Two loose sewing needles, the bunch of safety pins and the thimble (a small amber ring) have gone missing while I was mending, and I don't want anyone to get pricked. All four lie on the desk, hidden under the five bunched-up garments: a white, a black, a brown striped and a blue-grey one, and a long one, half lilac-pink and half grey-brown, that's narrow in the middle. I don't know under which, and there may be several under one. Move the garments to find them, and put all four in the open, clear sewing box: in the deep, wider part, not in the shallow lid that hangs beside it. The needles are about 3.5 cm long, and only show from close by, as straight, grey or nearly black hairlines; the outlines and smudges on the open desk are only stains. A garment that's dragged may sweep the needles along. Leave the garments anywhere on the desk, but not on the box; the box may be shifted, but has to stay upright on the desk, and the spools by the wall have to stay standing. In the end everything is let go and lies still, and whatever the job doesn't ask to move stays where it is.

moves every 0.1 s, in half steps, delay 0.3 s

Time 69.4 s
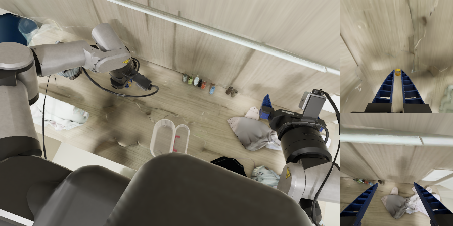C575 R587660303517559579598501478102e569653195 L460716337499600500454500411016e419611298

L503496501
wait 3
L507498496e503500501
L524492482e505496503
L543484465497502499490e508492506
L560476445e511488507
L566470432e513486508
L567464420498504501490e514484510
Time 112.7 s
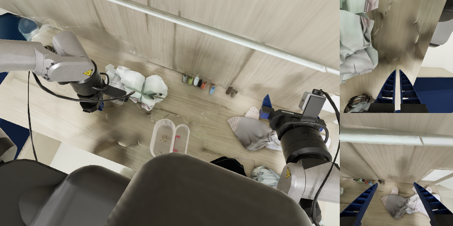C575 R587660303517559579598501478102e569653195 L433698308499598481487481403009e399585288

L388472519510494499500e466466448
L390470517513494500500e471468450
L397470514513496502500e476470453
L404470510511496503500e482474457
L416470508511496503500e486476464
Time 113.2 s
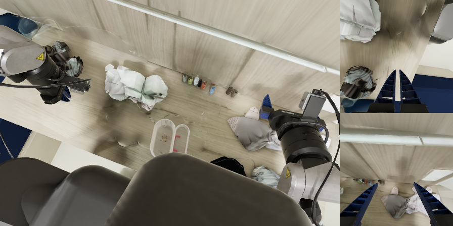C575 R587660303517559579598501478102e569653195 L406691313503599489490490401009e389577276

L427472507509496503500e490480468
L442478504508496504500e492484475
L457484503507498502500e494488481
L476490504e496492489
L488494502e498496494
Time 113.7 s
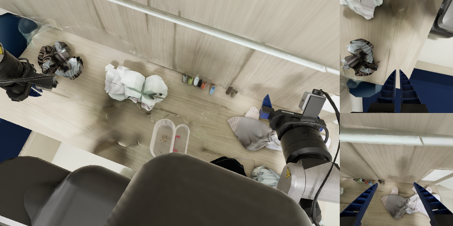C575 R587660303517559579598501478102e569653195 L386685315500600498492498400009e386571267

L496498501
hold
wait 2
L499500503501500502540
L499500503501500502540
L501500502500500500540
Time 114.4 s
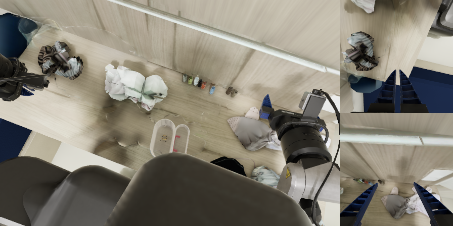C575 R587660303517559579598501478102e569653195 L383683315500600499492499400009e385570265

L502500499500500500540
L500500500500500500540
L500500500500500500532
L500500500500500500516
L500500500500500500506
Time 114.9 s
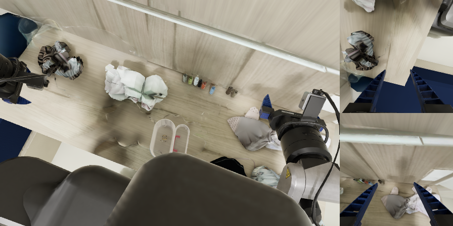C575 R587660303517559579598501478102e569653195 L383683315500600500492500400077e385570265

hold
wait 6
R503510497495492497500
R504518492489482493500
R513524489484476488500e578466481
R515528487483472487500e591454481
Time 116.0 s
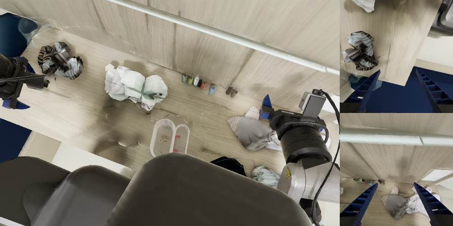C575 R587660303516559579598501480102e571652194 L383683315500600500492499400101e385570265

R518530486482472485500
R514532485481472487500
R515530487481470487500e570448496
R517530488481472487500e575440497
R518532486481470485500
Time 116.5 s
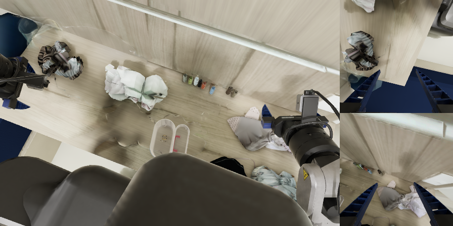C575 R588667300504569572599490504102e586644191 L383683315500600499492499400101e385570265

R515532487481470487500
R515530489484472488500
R513530487483472487500e547446516
R513530487481472487500e548440520
R517530486481470485500
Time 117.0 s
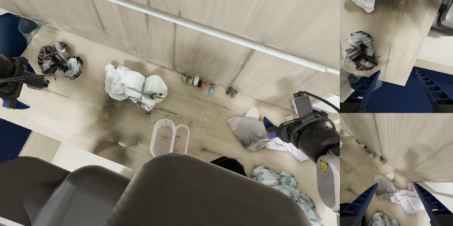C575 R591676296493581559592482535102e600632193 L383683315500600499492499400101e385570265

R513530487481470487500
R513530487482470489500
R513530487482472489500e522460535
R513530487481472487500e522458537
R517528486482470485500
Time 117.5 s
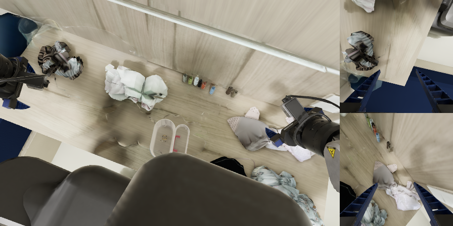C575 R593683293489589544578481559102e607623199 L383683315500600499492499400101e385570265

R513528487481470487500
R511530488482472489500
R508530491482472489500e505476542
R507530489482470489500e506472544
R515526489483472487500
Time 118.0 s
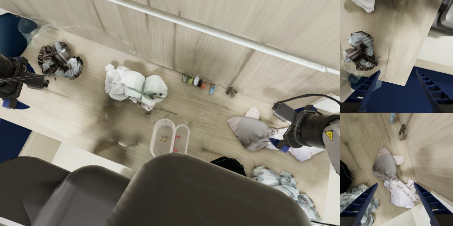C575 R596690289490596525557485581102e610617208 L383683315500600500492499400101e385570265

R510516493489484493500
R503514495492486494500
R504514494492484494500e502480525
R503516495490484495500e502474527
R513510494491488492500
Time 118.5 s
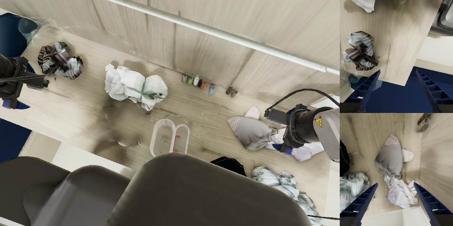C575 R598697287494599511537492592102e610614216 L383683315500600500492499400101e385570265

R506506498496494495500
R501508497497492497500
R503510497495490497500e500484519
R503512495492490496500e499480523
R510506497494492496500
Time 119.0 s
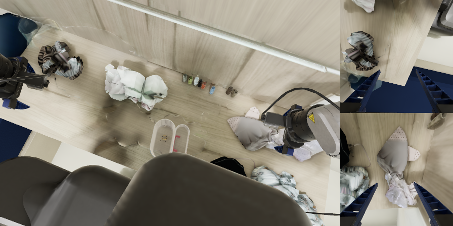C575 R599700285498600504526497596102e610611221 L383683315500600500492499400101e385570265

R504502499
hold
hold
hold
R497522503
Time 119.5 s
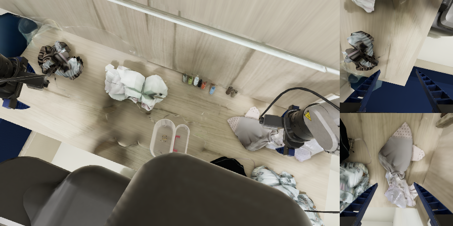C575 R600701284500600500522500598102e609609224 L383683315500600500492499400101e385570265

R496544506
R496554501
R497552497
R499548496
R499548496e489514510
R501546496e487514511
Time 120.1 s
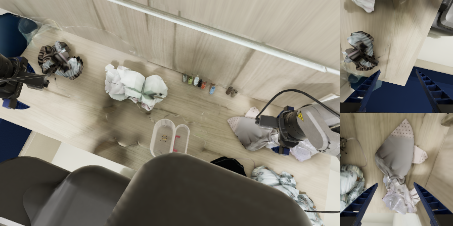C575 R599709286499600501521500598102e607613226 L383683315500600500492499400101e385570265

R503544497
R502526499499500498460
R501510496499500498460
R500500500500500500460
R499500498500500500460
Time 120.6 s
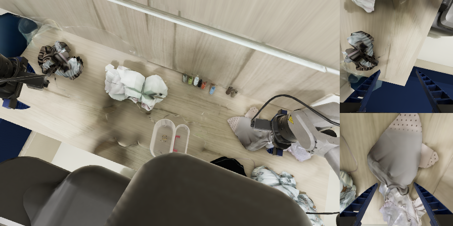C575 R599720286499600500521500598096e604617228 L383683315500600500492499400101e385570265

R501502497500500500460
R501502497500500500460
R501502497500500500460
R503474497
R505446496
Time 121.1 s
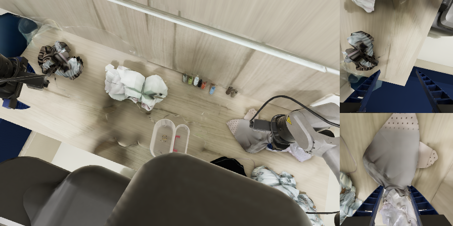C575 R599720285500600500521500598062e604617228 L383683315500600500492499400101e385570265

R516422499
R525412498502502499490
R539412492
R544416488502504499490
R550418486
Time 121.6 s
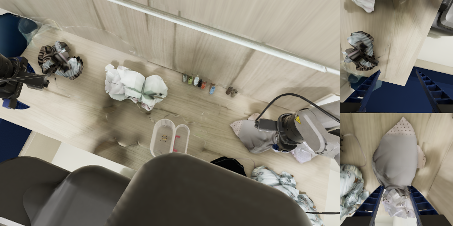C575 R601710283500600499521501598062e608612225 L383683315500600500492499400101e385570265

R550418486502504499490
R548416487
R549416484502504499490e517434474
R550416486e513432475
R554418485501504497490
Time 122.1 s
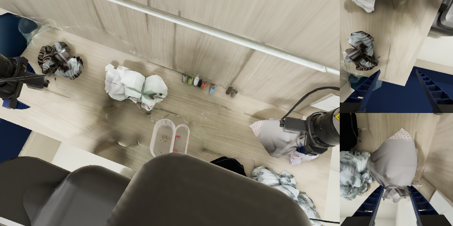C575 R612690278499600499525501597062e614599218 L383683315500600500492499400101e385570265

R544428486
R537438490
R520464498
R508486504
R499496504
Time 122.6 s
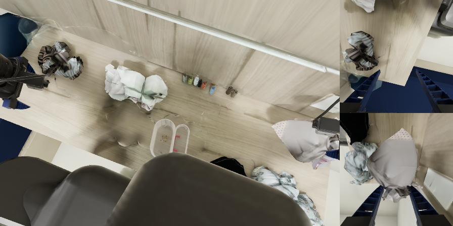C575 R624670273499600499527501596062e617587212 L383683315500600500492499400101e385570265

R499496503
hold
hold
hold
hold
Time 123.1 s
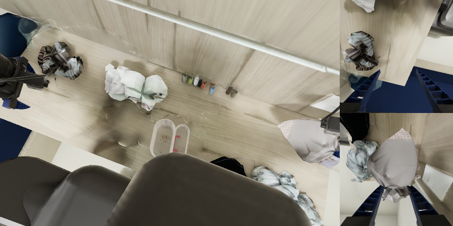C575 R625668273500600500527500596062e617585211 L383683315500600500492499400101e385570265

hold
hold
hold
hold
hold
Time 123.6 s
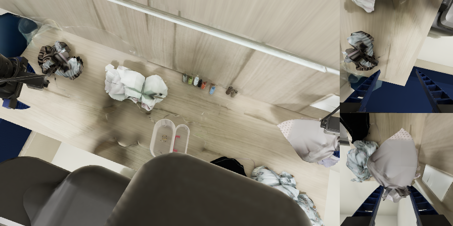C575 R625668274500600500527500596062e617585211 L383683315500600500492499400101e385570265

hold
hold
hold
hold
hold
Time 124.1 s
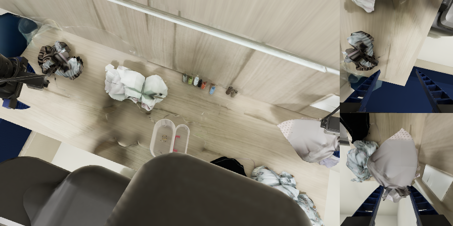C575 R625668274500600500527500596062e617585211 L383683315500600500492499400101e385570265

hold
hold
hold
hold
R471502507
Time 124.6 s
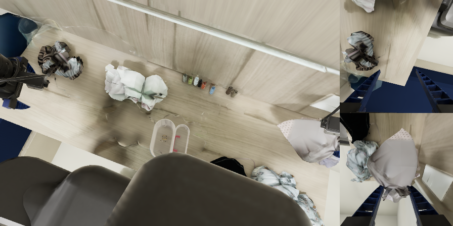C575 R625668274500600500527500596062e617585211 L383683315500600500492499400101e385570265

R442502515
R445502511
R445504511
R437504512499498498490e496490520
R423504516e494488527
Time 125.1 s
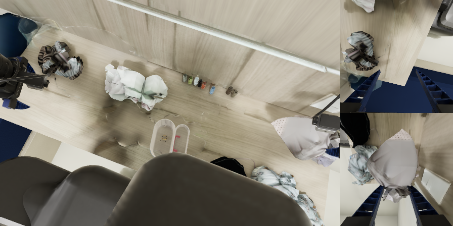C575 R618668275500600500528500596062e617585212 L383683315500600500492499400101e385570265

R451502510
R449506512500494500490
R439508513
R423510516
R451508510e490488528
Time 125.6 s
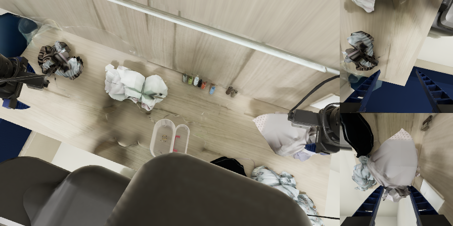C575 R604668278500600500527500596062e616584217 L383683315500600500492499400101e385570265

R451516512e489488531
R449522512
R433528515498496501490
R437538514
R442546515e479514545
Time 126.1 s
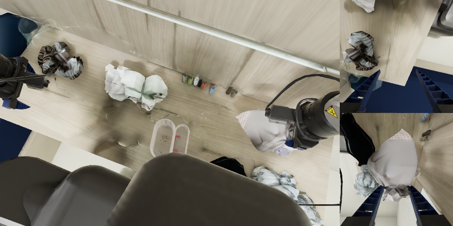C575 R590671282500600501526499596062e613584224 L383683315500600500492499400101e385570265

R451544512e479506538
R458546512
R456552512
R457550510
R458552507
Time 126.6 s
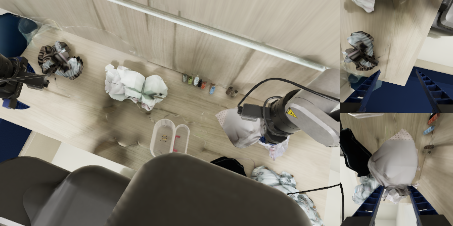C575 R576680285500600500525500597061e608588235 L383683315500600500492499400101e385570265

R455556510
R456554506e471522533
R458552507e468522531
R459552511
R459550511
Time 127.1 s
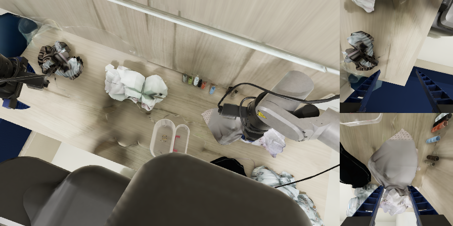C575 R565692289500600500525500597061e602596243 L383683315500600500492499400101e385570265

R466546505
R472538505
R476532504
R482526502
R487520500
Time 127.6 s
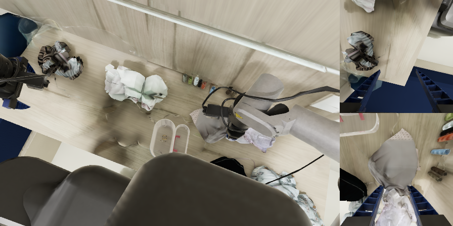C575 R556703292500600500525500597061e594602250 L383683315500600500492499400101e385570265

R493518498
R499518498
R501512496
R499512496500498500507
R499514498
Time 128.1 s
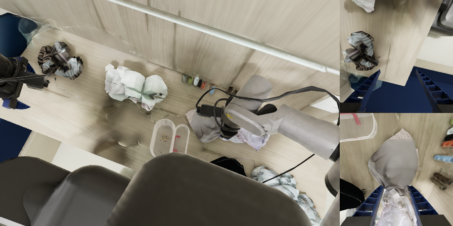C575 R552708293500600500525500597061e590606252 L383683315500600500492499400101e385570265

R499514496
R501514496500500500525
R499514496500500500525
R499512496498500501516
R499508498500500500518
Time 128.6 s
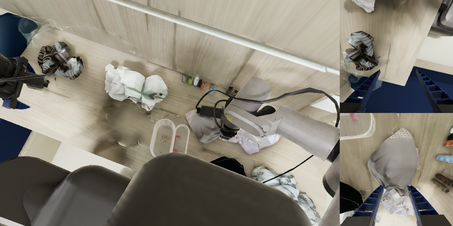C575 R552711293500600501524499597070e590607251 L383683315500600500492499400101e385570265

R499506496500500500516
R499504496499500498510
R501504496
R499504496
hold
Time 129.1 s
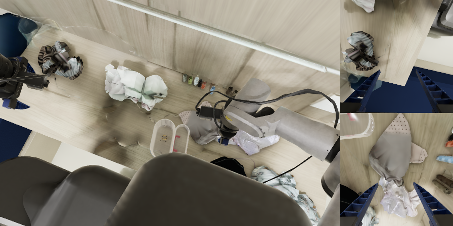C575 R552712293500600501525499597100e590608251 L383683315500600500492499400101e385570265

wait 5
R508468499
R516438499500498500500
R533442504503482501495
R541464504504466499495
R554482497503464497491
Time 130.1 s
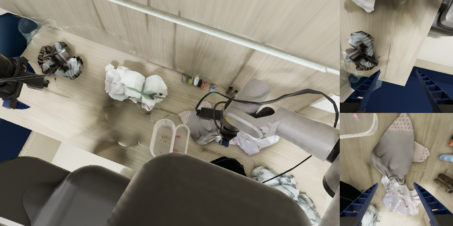C575 R553709291500600499524500597101e591607251 L383683315500600500492499400101e385570265

R558488498503462497494
R566492496503462497491
R563492494501464497493
R563494494501464497490
R563496494503464497493
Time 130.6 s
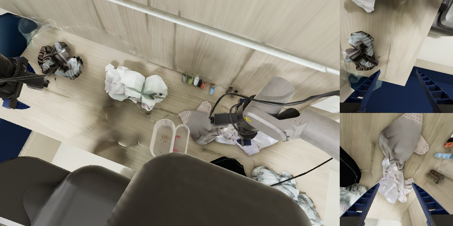C575 R565702291501600502494498600091e599599246 L383683315500600500492499400101e385570265

R563496492503464497491
R563496492501464497494
R563498492502464499491e525496460
R565498494501466497494e523498461
R565498494503466497491
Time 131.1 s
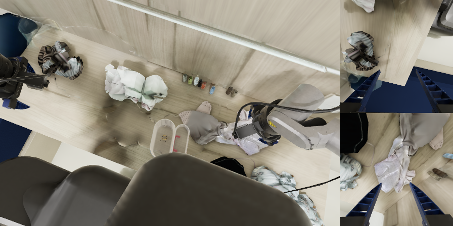C575 R580701290503600505459497591077e606595238 L383683315500600500492499400101e385570265

R562498497504464499493
R565498494501466497490
R567500493503466497493
R565502494503464497491
R567504491501466497494
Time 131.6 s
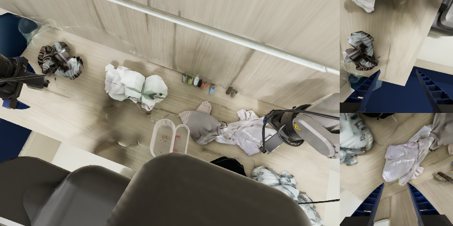C575 R595700289502600507430496571064e611594230 L383683315500600500492499400101e385570265

R563508494501466497491
R563510494503466497493
R560516496503466497490
R559518494503466497493
R555524495503464497491
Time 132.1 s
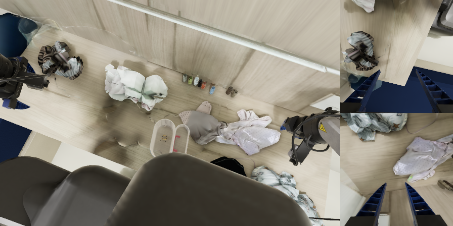C575 R610702287501600510410497543050e613593224 L383683315500600500492499400101e385570265

R551526496504466499494
R531518498502482499500
R527516500501486497493
R522518503502480499494
R525520500502484499500e495530497
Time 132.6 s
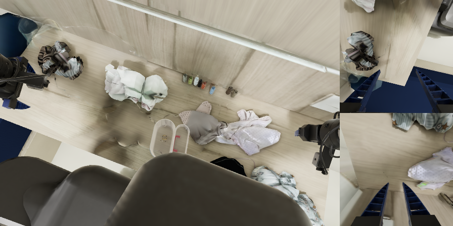C575 R623707286500599512401498512038e613597222 L383683315500600500492499400101e385570265

R521516500502488499500
R510510499500494500500
R510506499500494500500
R509506501502492499500
R511508501502492499500
